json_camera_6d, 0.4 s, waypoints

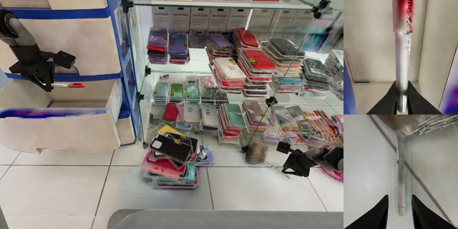R 505 242 753, -25 57 78, 60 -55 59, 29. L -382 -84 525, -1 72 69, 2 69 -72, 10. Base. Camera 713, 2 -72 -70
{"right": {"position": [0.505, 0.242, 0.753], "rotation": [-0.762, -0.615, 0.204, 0.599, -0.546, 0.586], "gripper": 0.029}, "left": {"position": [-0.382, -0.084, 0.525], "rotation": [1.000, -0.005, 0.026, 0.023, 0.690, -0.723], "gripper": 0.010}, "base": [0.000, 0.000, 0.000]}

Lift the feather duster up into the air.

{"right": {"position": [0.495, 0.252, 0.775], "rotation": [-0.770, -0.608, 0.193, 0.586, -0.554, 0.591], "gripper": 0.028}, "left": {"position": [-0.377, -0.052, 0.566], "rotation": [1.000, 0.004, 0.013, 0.006, 0.703, -0.711], "gripper": 0.000}, "base": [0.000, 0.000, 0.000]}
